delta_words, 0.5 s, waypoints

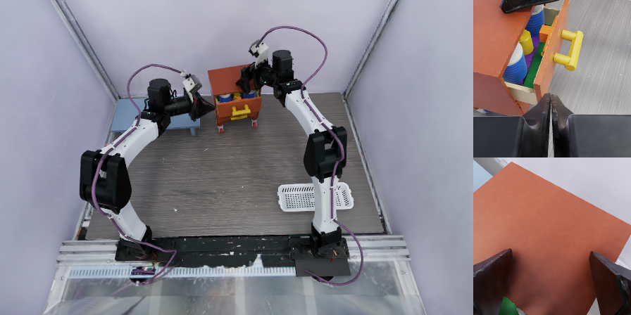R 27 664 748, -71 24 66, 68 -1 73, 76. L -98 675 610, 88 19 43, 44 0 -90, 3. Camera 929, -1 86 51, 100 1 0

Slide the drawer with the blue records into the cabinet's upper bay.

R right 1 down 13 near 1 tipnear 2 tipright 1 open 1 L right 44 up 2 away 4 tipaway 1 ccw 22 tipright 2 close 2
